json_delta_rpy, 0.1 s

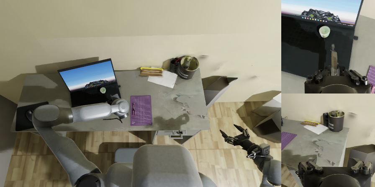R 288 -462 233, 75 29 -60, 35 -94 -2, 89. L 497 198 76, 45 26 -85, 49 -87 -1, 21. Camera 47 17 1242, 41 1 -91, 1 -100 -1

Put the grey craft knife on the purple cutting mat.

{"left": {"position": {"x": -2.8, "y": -14.2, "z": 0.1}, "rotation": {"roll": -0.3, "pitch": 0.1, "yaw": -2.2}, "grip": 0.00}}
